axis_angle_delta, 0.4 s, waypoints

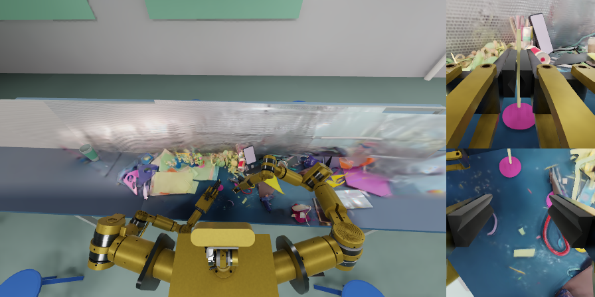R 437 -73 140, 30 35 -88, 77 -64 1, 62. L 490 47 89, 87 -49 -3, -50 -87 0, 3. Camera -126 -10 1211, 64 2 -77, 1 -100 -2

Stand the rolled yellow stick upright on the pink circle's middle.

right position: -0.2 0.4 -0.2; rotation: 0.67 0.59 0.45 0.2; gripper: 6.3
left position: 0.0 0.0 -0.4; rotation: 0.25 0.47 0.85 0.3; gripper: 0.0
